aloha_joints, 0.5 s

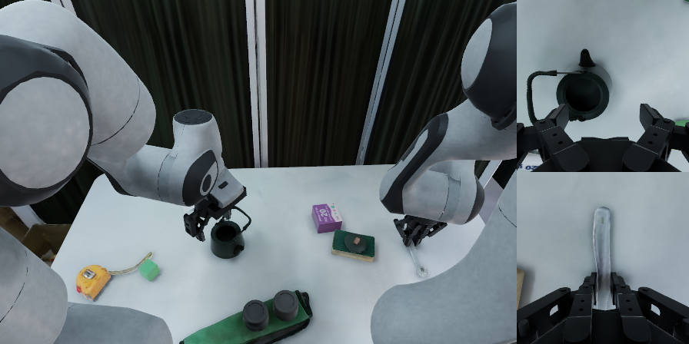R joints -21 14 3 -152 -2 166 -65, 397 -376 23, 0 0 -100, 6 -100 0, 15. L joints -5 -7 -12 -159 -2 153 70, 373 141 114, 2 1 -100, -76 65 -1, 80. Camera -152 0 781, 73 4 -68, 2 -100 -3
[-0.080, -0.121, -0.214, -2.774, -0.035, 2.667, 1.223, 0.94, -0.373, 0.249, 0.057, -2.654, -0.032, 2.904, -1.131, 0.18]

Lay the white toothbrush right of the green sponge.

[-0.077, -0.085, -0.198, -2.759, -0.040, 2.676, 1.259, 0.94, -0.372, 0.239, 0.058, -2.660, -0.034, 2.902, -1.124, 0.00]
